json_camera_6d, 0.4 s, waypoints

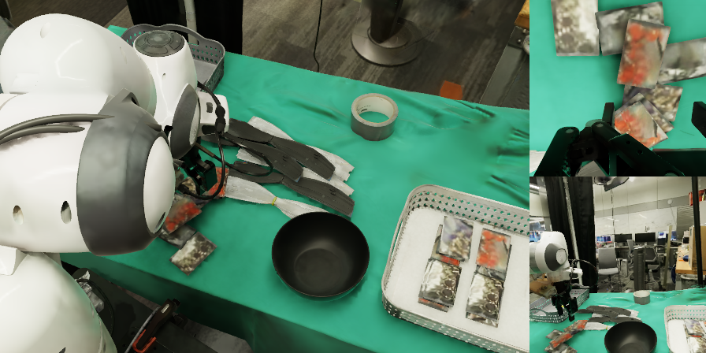R -146 6 1059, 0 57 82, -77 -53 36, 70. Camera 961, 0 -56 -83
{"arm": {"position": [-0.146, 0.006, 1.059], "rotation": [-0.642, 0.631, -0.435, -0.767, -0.528, 0.364], "gripper": 0.070}}

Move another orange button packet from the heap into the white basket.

{"arm": {"position": [-0.175, 0.053, 1.075], "rotation": [-0.789, 0.540, -0.293, -0.606, -0.606, 0.515], "gripper": 0.070}}
